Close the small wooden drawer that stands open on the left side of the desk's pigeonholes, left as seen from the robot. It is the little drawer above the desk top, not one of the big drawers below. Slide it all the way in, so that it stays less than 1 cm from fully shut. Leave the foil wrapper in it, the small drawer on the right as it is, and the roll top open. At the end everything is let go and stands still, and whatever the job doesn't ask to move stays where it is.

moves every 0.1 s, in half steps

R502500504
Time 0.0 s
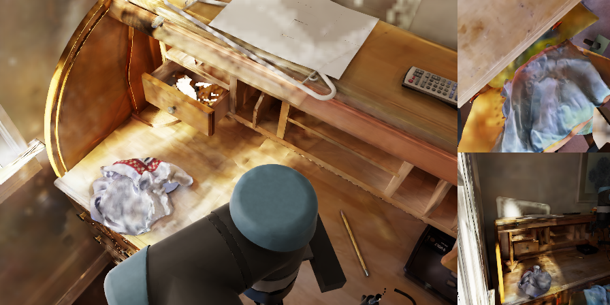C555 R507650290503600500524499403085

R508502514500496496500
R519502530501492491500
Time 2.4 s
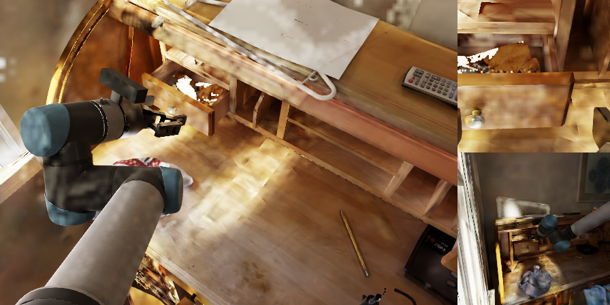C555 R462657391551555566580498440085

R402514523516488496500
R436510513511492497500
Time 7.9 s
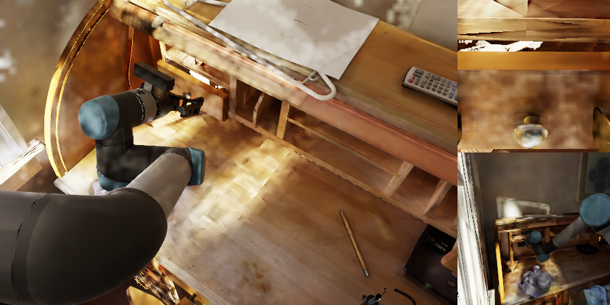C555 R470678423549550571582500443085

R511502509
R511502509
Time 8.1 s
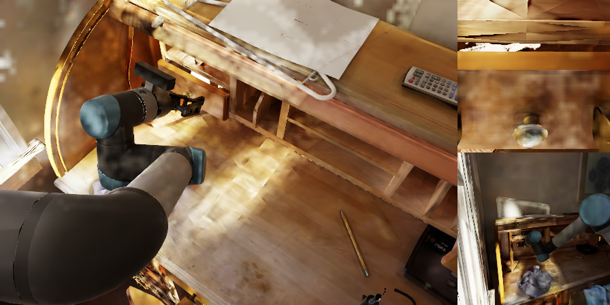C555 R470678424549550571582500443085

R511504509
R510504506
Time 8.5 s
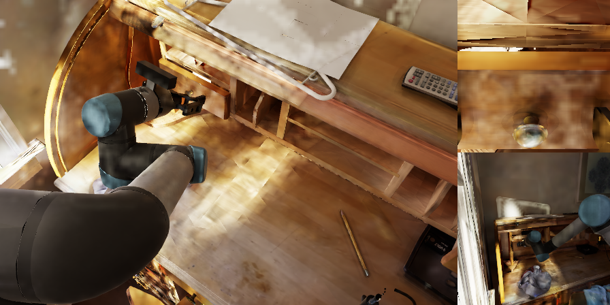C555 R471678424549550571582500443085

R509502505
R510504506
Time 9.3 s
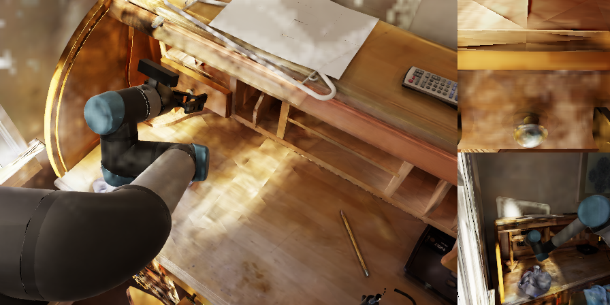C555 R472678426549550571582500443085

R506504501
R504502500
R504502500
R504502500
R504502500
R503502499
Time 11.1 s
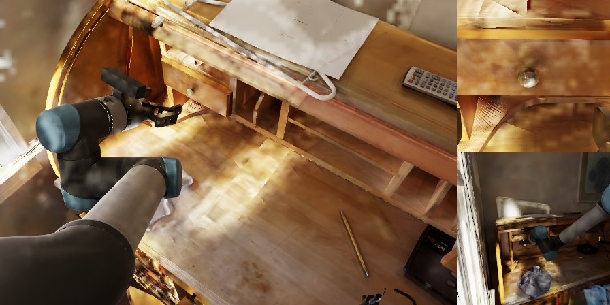C555 R459667406550550571582500443085

R488490486
R492492490
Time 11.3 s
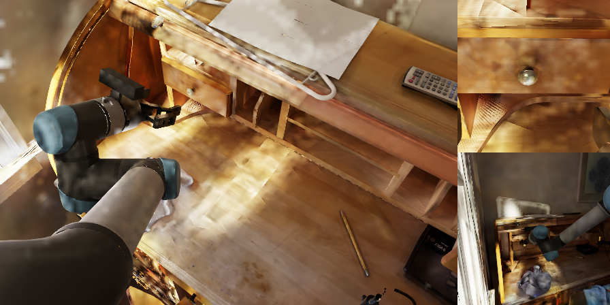C555 R458666405550550571582500443085

R494494494
R497496498
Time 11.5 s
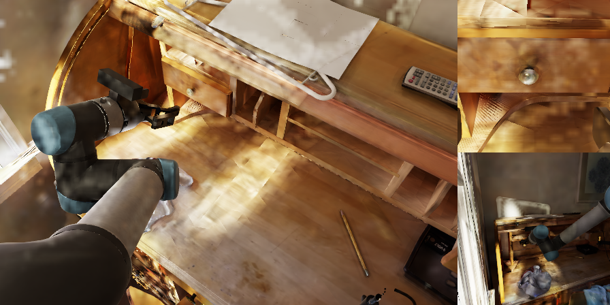C555 R458666405550550571582500443085

hold
hold
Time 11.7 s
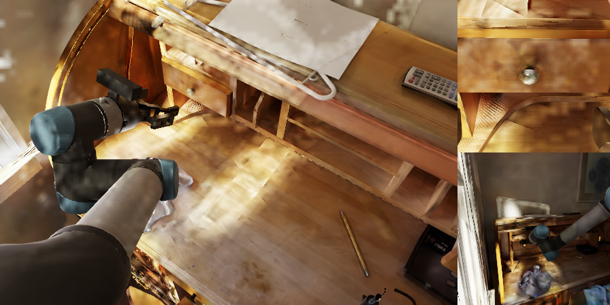C555 R457665404549550571582500443085

hold
hold
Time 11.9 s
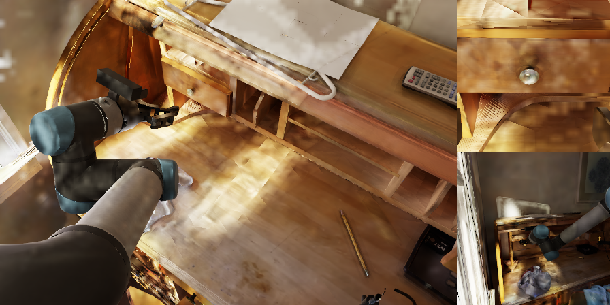C555 R457665404549550571582500443085

hold
hold
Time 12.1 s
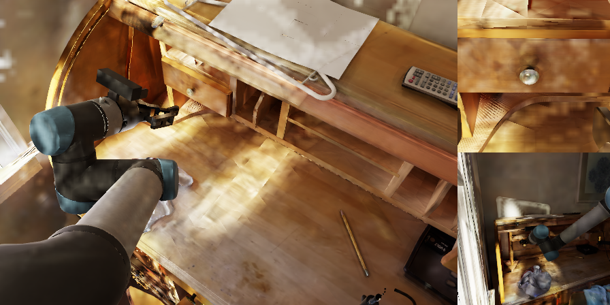C555 R457665404549550571582500443085

hold
hold
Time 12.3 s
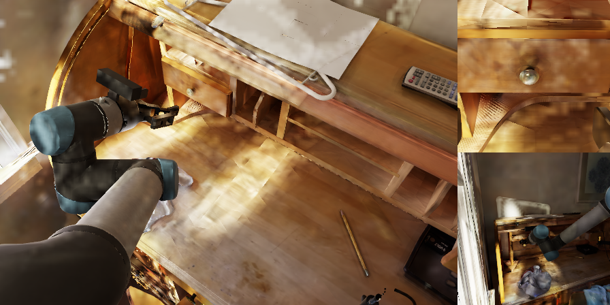C555 R457665404549550571582500443085

hold
hold
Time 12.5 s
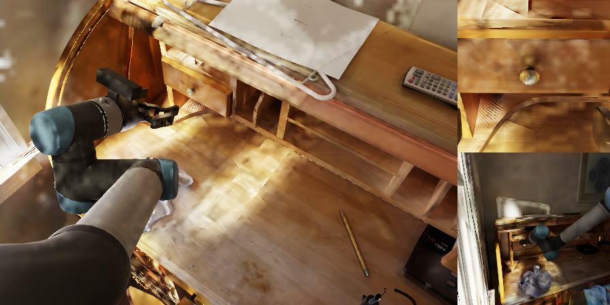C555 R457665405549550571582500443085

hold
hold
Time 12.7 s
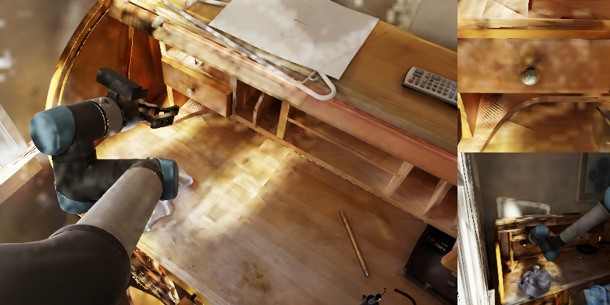C555 R457665405549550571582500443085

done
